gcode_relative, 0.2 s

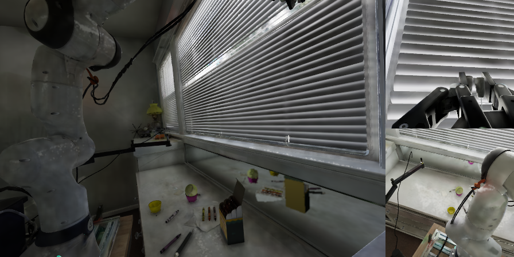R 659 -202 695, 67 18 -72, -26 97 0, 25. Camera 267 -531 415, 25 97 -6, 96 -26 -9

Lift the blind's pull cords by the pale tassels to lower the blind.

G91 G1 X1.3 Y-0.2 Z1.2 A-0.2 B-0.1 C0.0 S0.1
